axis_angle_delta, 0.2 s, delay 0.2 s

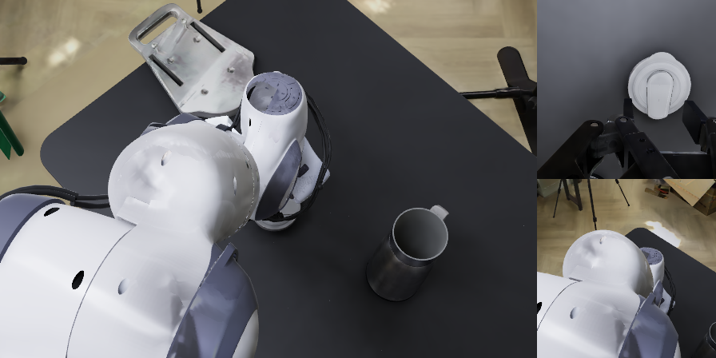R 469 245 110, -2 0 -100, 67 74 -1, 50. Camera 199 -67 1169, 25 29 -92, 76 -65 0

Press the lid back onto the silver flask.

position: 1.4 0.9 -4.7; rotation: 0.08 -0.83 -0.56 1.2; gripper: 5.0
